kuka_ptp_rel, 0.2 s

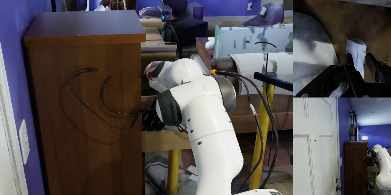R joints -64 45 -15 -76 43 116 -25, 698 292 -70, -6 44 -89, -32 84 44, 29. Camera -639 126 749, 89 11 -44, 12 -99 0

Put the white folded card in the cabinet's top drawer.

PTP_REL {A1 -0.32, A2 -0.86, A3 -0.17, A4 0.01, A5 -0.41, A6 -0.96, A7 0.21}
GRIP(29.7)
